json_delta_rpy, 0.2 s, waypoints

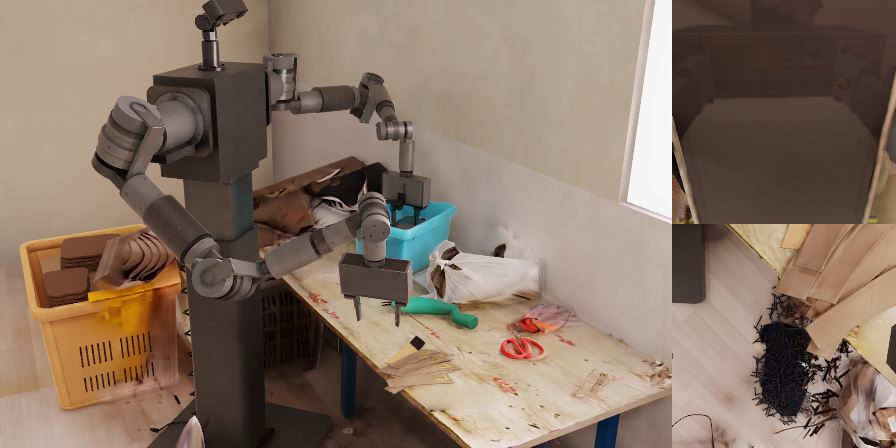R 524 -243 160, -1 26 -97, 100 4 0, 80. L 395 461 128, 0 0 -100, -96 29 0, 73. Camera 947 -1675 927, -32 88 -34, 94 34 0

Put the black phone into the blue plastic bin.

{"right": {"position": {"x": 0.1, "y": -0.1, "z": 0.0}, "rotation": {"roll": -0.1, "pitch": 0.0, "yaw": 0.0}}, "left": {"position": {"x": 0.2, "y": 0.0, "z": -2.7}, "rotation": {"roll": -0.1, "pitch": -0.3, "yaw": 0.4}, "grip": 0.72}}
